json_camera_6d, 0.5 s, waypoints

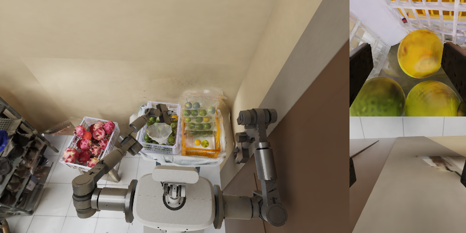R 456 288 1397, 0 54 84, 9 -84 54, 94. L -18 -10 1676, 56 7 82, 27 93 -26, 60. Camera 1447, 1 -57 -82
{"right": {"position": [0.456, 0.288, 1.397], "rotation": [-0.996, -0.074, 0.050, 0.089, -0.838, 0.539], "gripper": 0.094}, "left": {"position": [-0.018, -0.010, 1.676], "rotation": [0.781, -0.365, -0.506, 0.266, 0.929, -0.258], "gripper": 0.060}}

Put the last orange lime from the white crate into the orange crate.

{"right": {"position": [0.456, 0.288, 1.397], "rotation": [-0.996, -0.073, 0.050, 0.089, -0.838, 0.538], "gripper": 0.094}, "left": {"position": [-0.010, 0.003, 1.688], "rotation": [0.785, -0.363, -0.502, 0.284, 0.931, -0.228], "gripper": 0.059}}
